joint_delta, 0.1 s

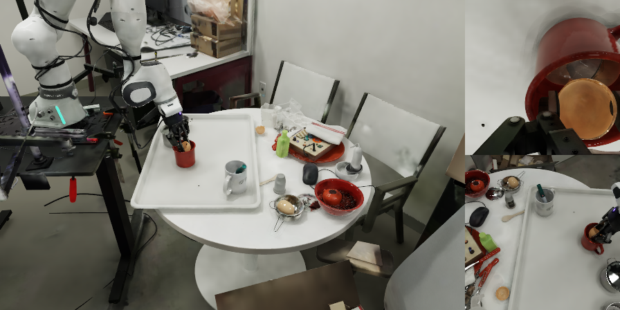R joints 3 38 -20 -143 -30 198 40, 477 -110 82, 26 -10 -96, 36 93 0, 45. Camera 644 -1200 828, 2 81 -59, 100 -2 0

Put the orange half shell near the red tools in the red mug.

R500500500500500500500465
